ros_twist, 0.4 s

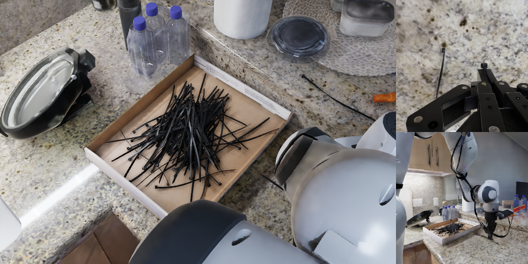R 520 -63 56, -2 4 -100, -99 12 2, 4. Camera 98 12 861, 49 28 -82, 50 -86 0

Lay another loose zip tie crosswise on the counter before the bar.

twist: {linear: {x: 0.000, y: -0.006, z: -0.036}, angular: {x: 0.00, y: 0.00, z: 0.00}}
gripper: {position: 0.000}
